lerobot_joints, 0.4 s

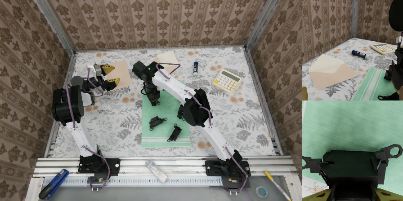R joints 46 143 139 -81 4 112, 356 55 73, 11 2 -99, -91 -40 -11, 31. L joints 14 116 49 87 77 -23, 419 241 183, 43 -90 7, -90 -43 6, 77. Camera -146 -2 943, 47 6 -88, 3 -100 -5
{"right_j1.pos": 46.3, "right_j2.pos": 143.2, "right_j3.pos": 139.4, "right_j4.pos": -80.6, "right_j5.pos": 4.2, "right_j6.pos": 112.2, "right_grip.pos": 33, "left_j1.pos": 14.3, "left_j2.pos": 115.8, "left_j3.pos": 48.9, "left_j4.pos": 86.7, "left_j5.pos": 77.3, "left_j6.pos": -23.0, "left_grip.pos": 81}

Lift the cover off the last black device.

{"right_j1.pos": 46.2, "right_j2.pos": 141.1, "right_j3.pos": 139.5, "right_j4.pos": -81.0, "right_j5.pos": 3.9, "right_j6.pos": 112.1, "right_grip.pos": 0, "left_j1.pos": 14.3, "left_j2.pos": 115.8, "left_j3.pos": 48.9, "left_j4.pos": 86.7, "left_j5.pos": 77.3, "left_j6.pos": -23.0, "left_grip.pos": 82}
